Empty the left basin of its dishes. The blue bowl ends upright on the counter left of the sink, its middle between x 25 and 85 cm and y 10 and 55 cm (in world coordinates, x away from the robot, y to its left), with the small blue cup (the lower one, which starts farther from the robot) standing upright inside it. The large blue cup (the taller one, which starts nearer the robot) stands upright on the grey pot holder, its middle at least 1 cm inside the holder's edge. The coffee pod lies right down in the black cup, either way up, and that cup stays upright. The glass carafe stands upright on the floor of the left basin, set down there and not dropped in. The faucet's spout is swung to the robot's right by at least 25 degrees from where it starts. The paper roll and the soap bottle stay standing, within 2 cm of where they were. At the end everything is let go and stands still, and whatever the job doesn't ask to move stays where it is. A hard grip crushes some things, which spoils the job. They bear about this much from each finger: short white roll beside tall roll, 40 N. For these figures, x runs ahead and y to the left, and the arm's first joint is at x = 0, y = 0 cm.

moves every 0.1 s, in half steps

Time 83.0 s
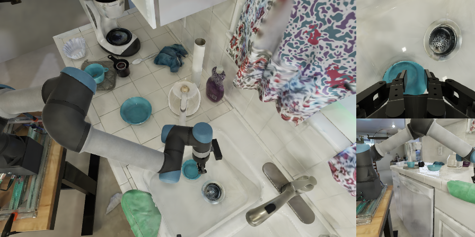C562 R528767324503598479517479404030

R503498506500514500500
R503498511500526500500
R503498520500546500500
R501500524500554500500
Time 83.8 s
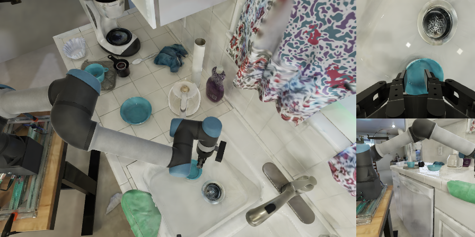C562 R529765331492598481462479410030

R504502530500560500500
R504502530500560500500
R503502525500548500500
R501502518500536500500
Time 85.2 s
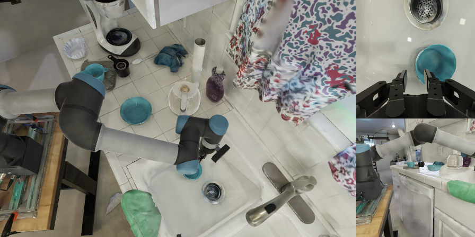C562 R530768336485598485430479432030

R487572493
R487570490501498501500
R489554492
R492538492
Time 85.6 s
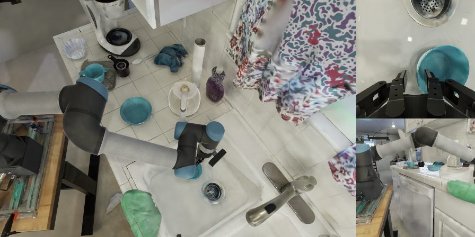C562 R528778335485598486430480431030

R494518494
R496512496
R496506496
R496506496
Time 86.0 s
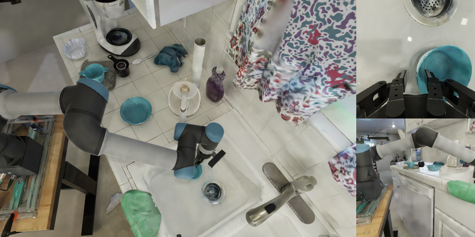C562 R528780335485598486430479431030

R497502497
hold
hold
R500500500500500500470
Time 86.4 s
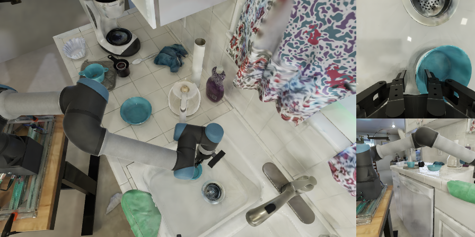C562 R527780335485598486430479431030

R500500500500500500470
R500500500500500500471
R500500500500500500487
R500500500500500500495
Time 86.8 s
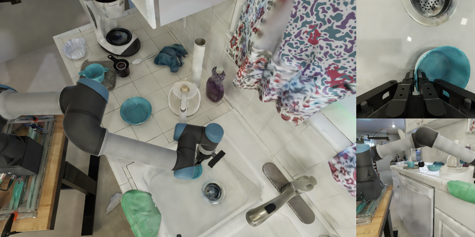C562 R527780334485598486430479431005

R500500500500500500495
R500482500499500501495
R500464500
R501438496497500503495
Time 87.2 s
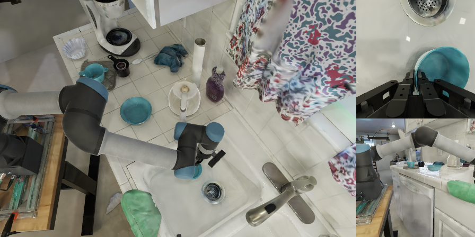C562 R527777334484598485431478431004

R506420492
R508416486496500501496
R511420483
R508446489
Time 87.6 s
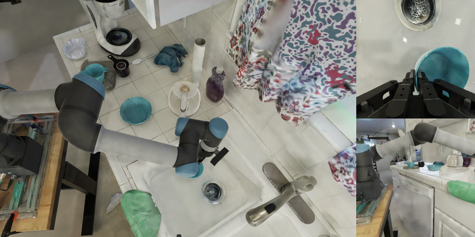C562 R527765332482597484431476432004

R508468494
R506484500
R506486500
R504490501
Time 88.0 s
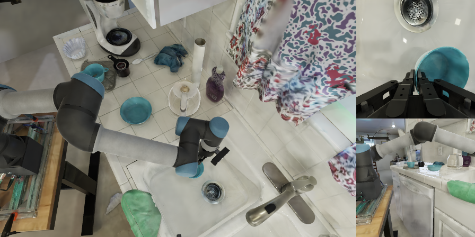C562 R528764331482597483431476432004

R506488500
R506490500
R503494500
R503496500
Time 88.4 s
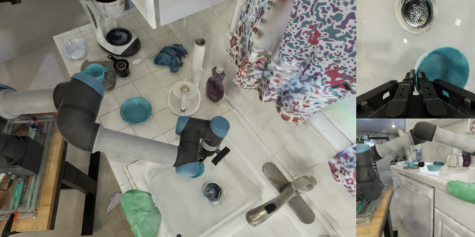C562 R528763331483597483431476432004

hold
hold
R494468500499496501496
R489436497499492501496
R482388496499484501496
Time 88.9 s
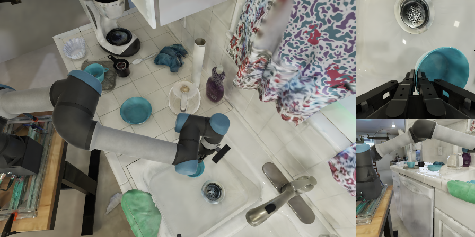C562 R527755331483597482433475430004

R479366493501480501496
R475352492501478501496
R475354492501478501496
R469356497501476501496
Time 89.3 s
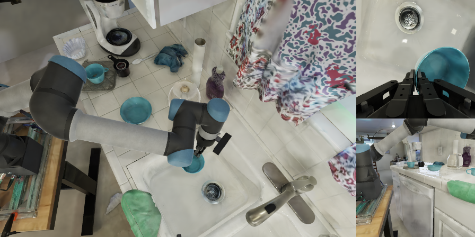C562 R523729330485597481444475421004

R466356503501474501496
R450368524501472501496
R438378542500470503496
R421424576501470504496
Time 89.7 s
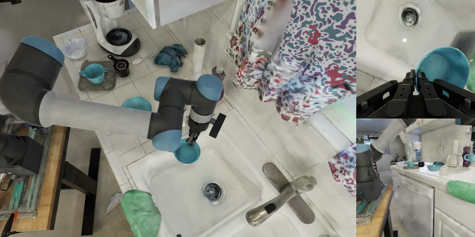C562 R514705335488597479458476412004

R414462598503472503496
R407502616501476501496
R405514617501478501496
R402520615501478501496
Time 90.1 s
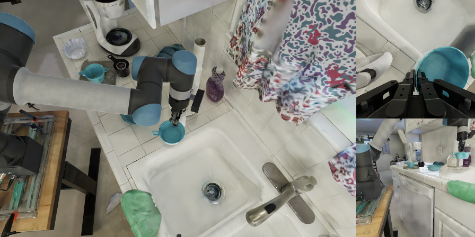C562 R498704355490597478473476407004

R400516612501478501496
R397510609501478501496
R394506609501478501496
R391502603501478501496
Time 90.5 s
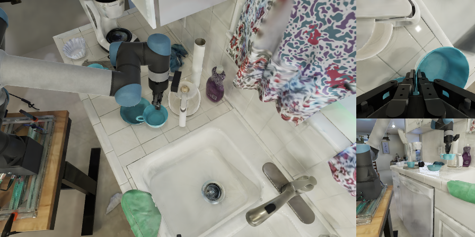C562 R479705374493597478486477404004

R388500603501476501496
R392524596501478501496
R398548590501478501496
R431580558500488500496
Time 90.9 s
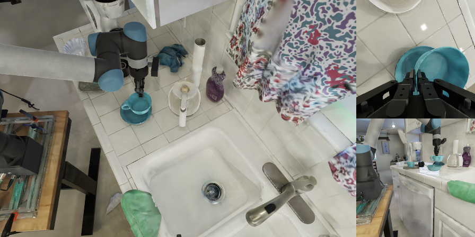C562 R461710391495597477499477403004

R462594533
R489588508
R493572504
R494546500
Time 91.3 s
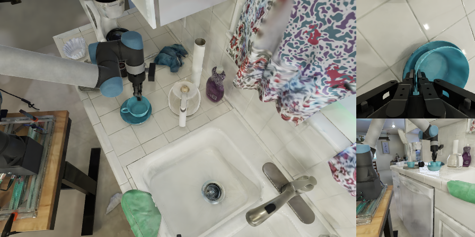C562 R458723394496597477499477403004

R494536500
R494522500
R496516501
R494510500
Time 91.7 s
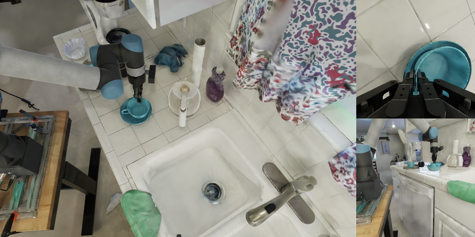C562 R458725394496597477499477403004

R496510501
R497510500
R497510500
R497506500
R497504500
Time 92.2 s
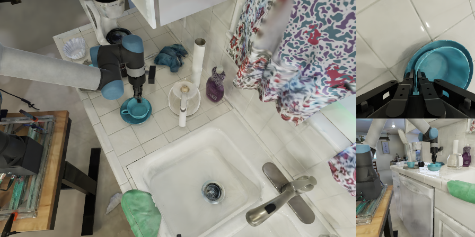C562 R457726394496597477500477403004

hold
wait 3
R500500500499500501518
R500500500499500501518
R503470506500500500518
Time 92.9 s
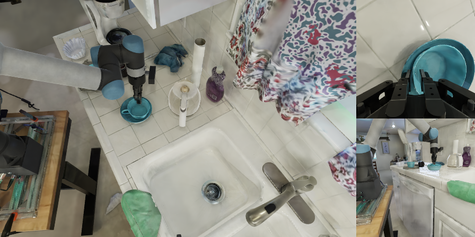C562 R457726394495597477500477403019

R504442513501500499507
R517420500501490499500
R531418483503480500500
R544436456503460500500
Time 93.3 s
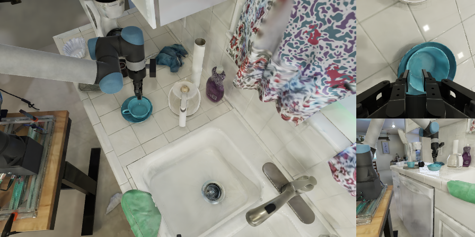C562 R460715393496597478508478403022

R550454442504450499500
R554470429504440496500
R558472425506442497500
R558474431504442499500
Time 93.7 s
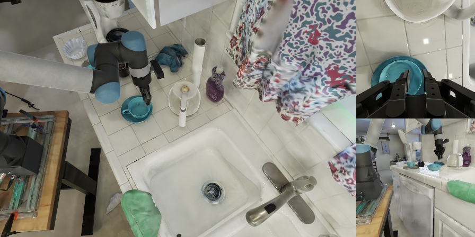C562 R470710381505598481542481411022

R557476438504442499500
R557476449504442499500
R558476453506442497500
R562474460506442497500
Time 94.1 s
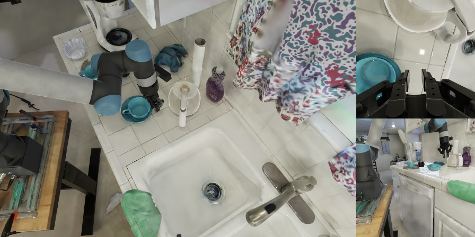C562 R480707372511598487571483432022

R566476465506442497500
R581476473504442499500
R591476480504442499500
R596476494504442499500
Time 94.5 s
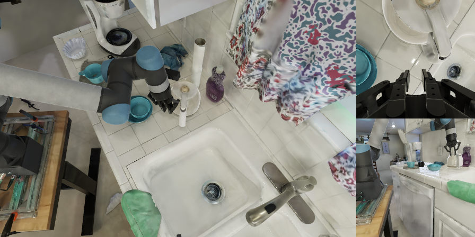C562 R494703367516599495591484462022

R596476503504442499500
R578482510503452497500
R561486510503462497500
R530492507501482499500
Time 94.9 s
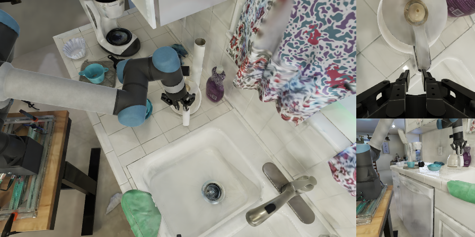C562 R507701369517598502598483489022

R514494500500492500500
R501496496
R503496497
R501496499
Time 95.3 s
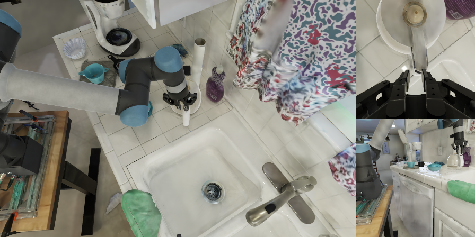C562 R508701369517598502598483491022

R501496499
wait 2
R504484501500500500530
R507472501500500503530
R513474507497492514529
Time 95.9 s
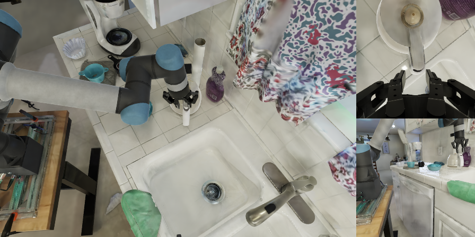C562 R508698369516599502598485491042

R517488511496484527516
R517500514496482527500
R514504511496486521500
R507504507497492511500
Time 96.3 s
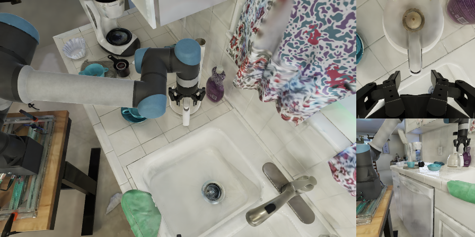C562 R511697371501600500600499500052

R504504504499496504500
R500504503
R500504503
hold
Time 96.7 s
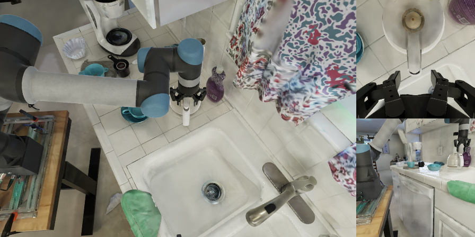C562 R511697371500600500600500501052

hold
R499522510
R497544517
R497558523
R496558521
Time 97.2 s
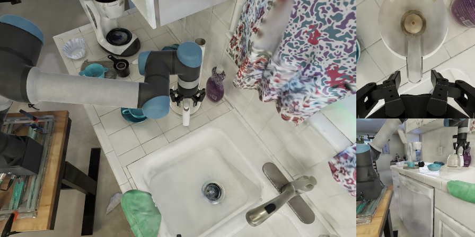C562 R511704374500600500600500501052

R496546516
R494534511
R497518506
R499512504
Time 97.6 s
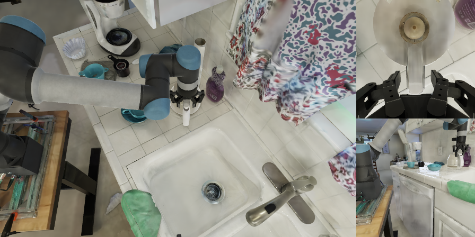C562 R511708376500600500600500501052

R499508501
R499506501
R499506501
R499506501
R499504501
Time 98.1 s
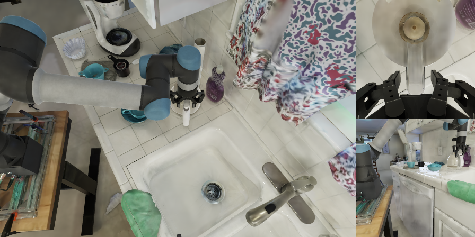C562 R511709376500600500600500501052

hold
hold
R499502501499502501460
R500500500499502501460
R500500500500500500460
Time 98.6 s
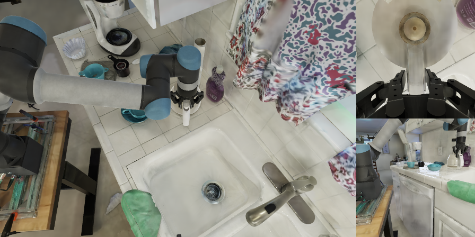C562 R511709376499600500600501501031

R501498499500500500465
R500498500500500500473
R500498500500500500473
R500482497500500500473
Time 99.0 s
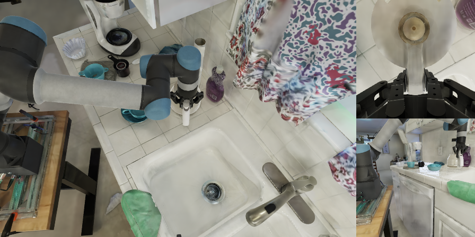C562 R511709376500600500600500501027

R500466497
R500450483
R503444472
R503456475
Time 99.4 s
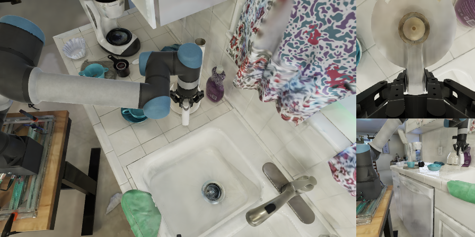C562 R510703373498600500600502501027

R503472489
R503484497
R503484497
R503484497
R503484497
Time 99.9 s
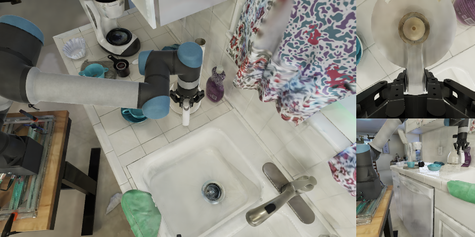C562 R510702373499600500600501501027

R501488499
R501492499
R501496499
hold
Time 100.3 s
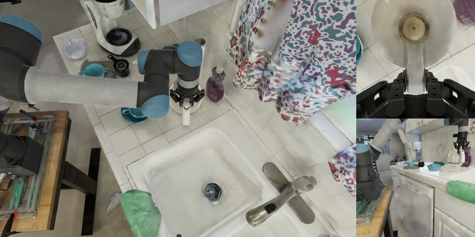C562 R511701372499600500600501501027

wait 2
R499500470
R500500441
R499500400
R499502380
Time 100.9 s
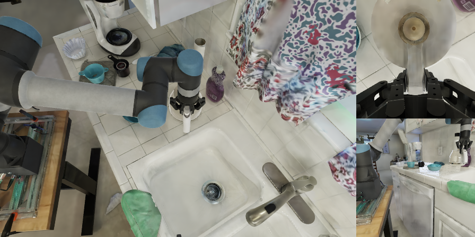C562 R511700360500600500600500501027

R497502364
R497502364
R496504366
R496504366
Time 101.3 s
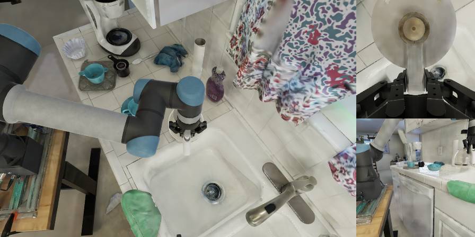C562 R511700336500600500600500501027

R496504366
R496504366
R497506367
R497510367
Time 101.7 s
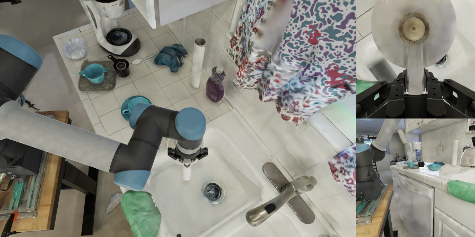C562 R510700311500600500600500501027

R499534374
R499558380
R499596408
R499618431
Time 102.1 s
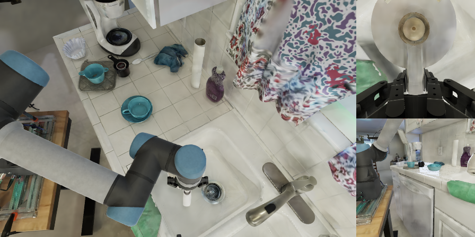C562 R510710291500600500600500501027

R499638467
R499644484
R497650500
R496652501
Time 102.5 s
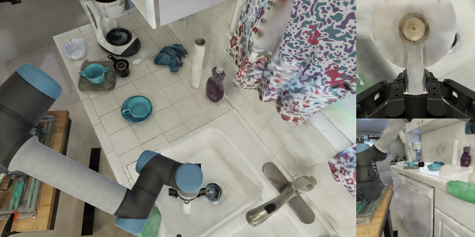C562 R511733287501600499600499501027

R494636503
R493622504
R493592504
R493576504
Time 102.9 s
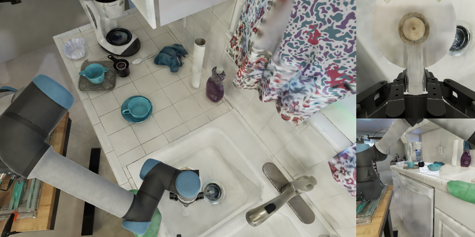C562 R511751287501600499600499501027

R493552504
R493542504
R493526504
R493520504
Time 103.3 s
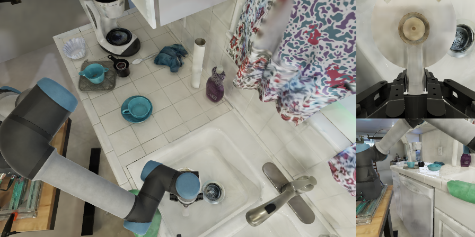C562 R511755287501600499600499501027

R493516504
R493516504
R494514503
R496510501
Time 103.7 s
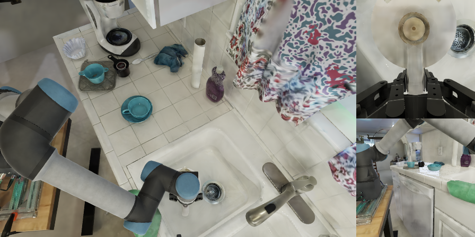C562 R510756288500600500600500501027

R497506503
R499504501
hold
hold
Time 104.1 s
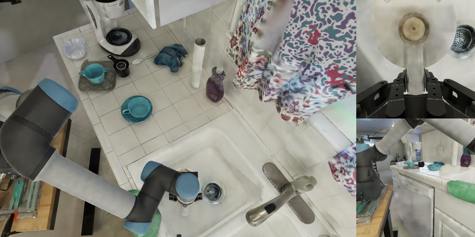C562 R510757288500600500600500501027

R500502500
R500504500
R500506500
R500504500
R500504500
R500506500
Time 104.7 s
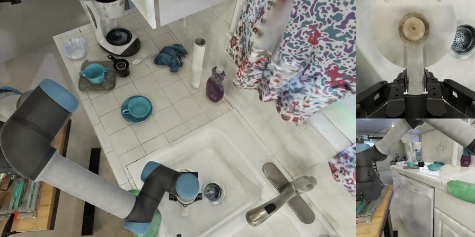C562 R510758288500600500600500501027

R500506500
R500506500
R500504500
R500506500
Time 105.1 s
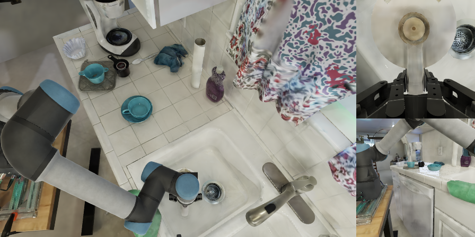C562 R510759288500600500600500501027

R500506500
R500506500
R500500500
hold
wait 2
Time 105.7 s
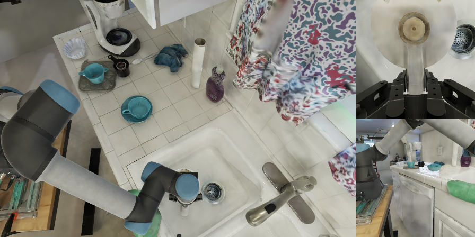C562 R510759288500600500600500501027

R500500500500500500540
R500500500500500500540
R500470500500500500540
R500440500500500500540
